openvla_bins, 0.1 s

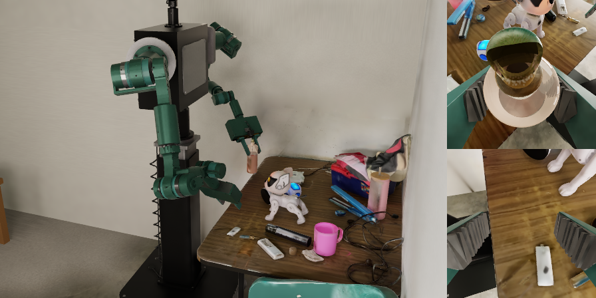R 29 214 1868, 36 50 79, 84 18 -50, 69. L 134 10 2133, 33 88 -34, -88 16 -44, 48. Base. Camera 936, 0 -94 -34

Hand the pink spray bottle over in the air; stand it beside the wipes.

130 133 124 115 124 135 216 136 121 147 129 117 124 111 128 128 128
